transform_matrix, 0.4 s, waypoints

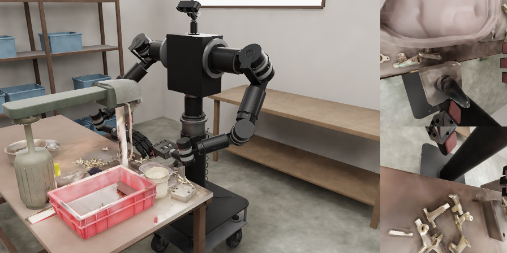R 309 -242 51, -89 44 -15, 45 74 -49, 117, tips -38 84 167, 64 209 226, 62 236 200, 60 254 168. L 290 70 52, -93 -29 -24, -37 78 50, 117, tips -32 -92 165, 51 -216 211, 45 -242 185, 45 -261 153. Base. Camera 1499 1409 924, -67 -66 -34, -70 71 0
right matrix: 0.104 0.451 -0.886 0.309 0.506 0.743 0.438 -0.242 0.856 -0.494 -0.151 0.051; gripper: 0.117; thumb: -0.038 0.084 0.167; index: 0.064 0.209 0.226; middle: 0.062 0.236 0.200; ring: 0.060 0.254 0.168
left matrix: -0.048 -0.374 -0.926 0.290 -0.551 0.783 -0.288 0.070 0.833 0.497 -0.243 0.052; gripper: 0.117; thumb: -0.032 -0.092 0.165; index: 0.051 -0.216 0.211; middle: 0.045 -0.242 0.185; ring: 0.045 -0.261 0.153
base: 0.000 0.000 0.000

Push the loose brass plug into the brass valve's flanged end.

right matrix: 0.104 0.452 -0.886 0.309 0.505 0.743 0.439 -0.243 0.857 -0.493 -0.151 0.047; thumb: -0.037 0.084 0.167; index: 0.063 0.209 0.226
left matrix: -0.044 -0.371 -0.927 0.289 -0.551 0.783 -0.288 0.068 0.833 0.498 -0.239 0.052; thumb: -0.032 -0.091 0.165; index: 0.050 -0.216 0.211; ring: 0.044 -0.260 0.153
